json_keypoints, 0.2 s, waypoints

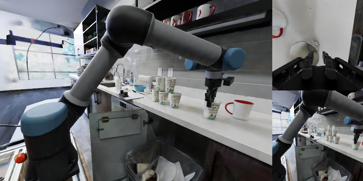R 735 -261 105, 17 0 -98, -98 0 -17, 28. Camera 26 -426 293, 63 75 -21, 77 -63 3
{"arm": {"points": [714.1, -261.4, 223.4, 758.3, -261.3, 109.3, 711.4, -261.3, 101.1]}}

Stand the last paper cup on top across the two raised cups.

{"arm": {"points": [714.0, -261.4, 223.4, 748.0, -261.4, 107.5, 721.7, -261.3, 102.9]}}
